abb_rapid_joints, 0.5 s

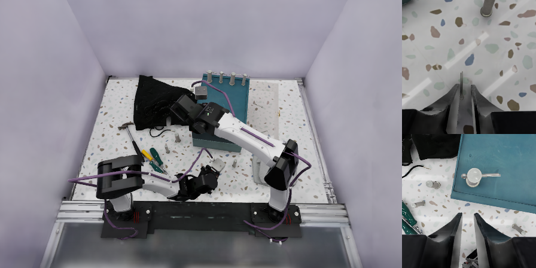R joints 57 105 108 -63 35 45, 293 10 238, 70 3 -71, 5 -100 0, 17. L joints -79 98 38 17 -31 -27, 143 -49 19, 61 -51 -60, -63 -78 2, 13. Camera -184 -15 979, 50 2 -87, 2 -100 -1
T_ROB_R: MoveAbsJ [57.3,105.4,108.3,-62.8,34.9,44.5], vmax, fine, tool0;
T_ROB_R: g_MoveTo 16.9;
T_ROB_L: MoveAbsJ [-79.0,98.4,37.9,16.9,-30.6,-27.0], vmax, fine, tool0;
T_ROB_L: g_MoveTo 13.2;

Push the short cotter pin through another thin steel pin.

T_ROB_R: g_MoveTo 17.5;
T_ROB_L: MoveAbsJ [-79.0,98.6,37.2,16.0,-30.4,-26.6], vmax, fine, tool0;
T_ROB_L: g_MoveTo 0.0;
